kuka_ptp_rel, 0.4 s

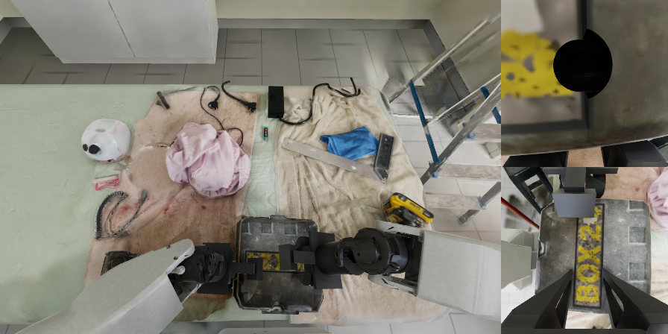R joints -57 -48 93 116 -35 -44 23, 386 4 99, 0 48 -88, 100 1 1, 45. L joints 23 57 -61 -114 -12 44 56, 380 165 21, 3 -21 -98, -100 4 -4, 34. Camera 328 111 678, 46 -1 -89, 0 -100 1

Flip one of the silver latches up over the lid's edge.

R: PTP_REL {A1 0.13, A2 -0.01, A3 -0.15, A4 0.00, A5 -0.32, A6 -0.05, A7 -0.28}
R: GRIP(45.8)
L: PTP_REL {A1 -0.24, A2 -0.03, A3 1.58, A4 -2.17, A5 -2.51, A6 2.33, A7 3.63}
L: GRIP(30.8)
